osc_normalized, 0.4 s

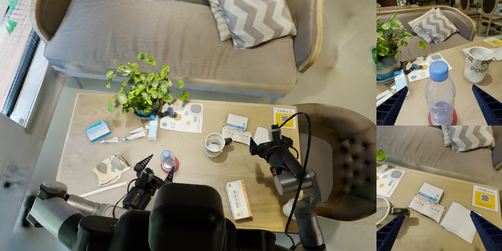R 436 -319 252, 78 21 -59, 28 -96 2, 103. L 309 92 201, 88 -40 -24, -41 -91 -1, 102. Camera 56 -25 1334, 35 2 -94, 7 -100 1

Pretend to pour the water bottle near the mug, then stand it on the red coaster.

[0.000, 0.000, 0.000, 0.000, 0.000, 0.000, -1.00, -0.045, 0.018, 0.091, 0.001, -0.001, -0.002, -0.99]
